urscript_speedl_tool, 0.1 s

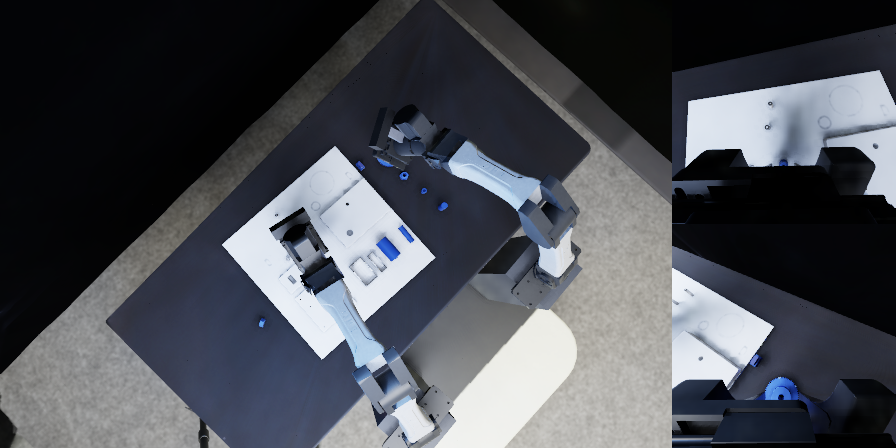R 135 1376 301, -59 79 18, 29 0 96, 50. L -75 1402 63, -29 84 46, 84 0 54, 33. Camera 1428, 0 100 8, 100 0 0

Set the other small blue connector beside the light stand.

speedl(in_tool([0.031, -0.154, 0.070, -0.74, 0.54, 0.72]), a=5) # right
rq_move(145) # right
speedl(in_tool([0.000, 0.000, 0.000, 0.00, 0.00, 0.00]), a=5) # left
rq_move(141) # left
